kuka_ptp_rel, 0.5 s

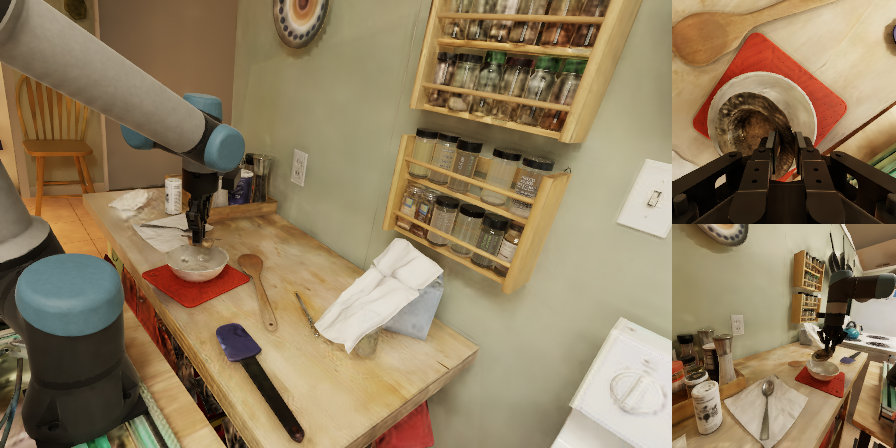R joints -165 -106 134 -119 -90 55, 284 216 133, 0 1 -100, -64 -76 -1, 16. Camera -90 -532 534, 69 62 -38, 71 -68 17

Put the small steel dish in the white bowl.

PTP_REL {A1 0.26, A2 2.10, A3 1.97, A4 -3.96, A5 0.00, A6 0.27}
GRIP(0.2)
